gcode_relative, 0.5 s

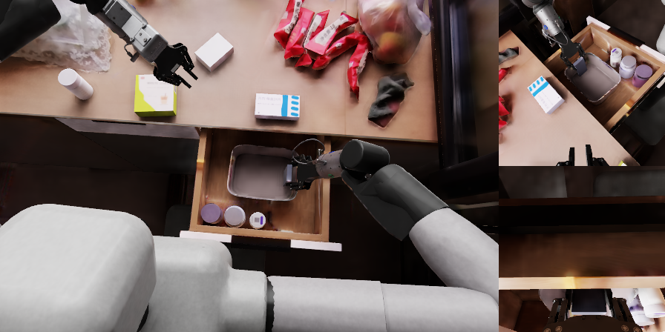R 270 -263 -53, 1 47 -88, -100 4 1, 46. L 433 -3 142, -22 -57 -79, -75 62 -24, 15. Camera 108 -161 759, 22 2 -98, 7 -100 0

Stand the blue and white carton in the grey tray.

T1 G91 G1 X0.0 Y-0.7 Z3.8 A0.3 B0.0 C0.2 S57.8
T2 G91 G1 X2.3 Y-94.8 Z-38.0 A-5.7 B9.8 C17.0 S69.9
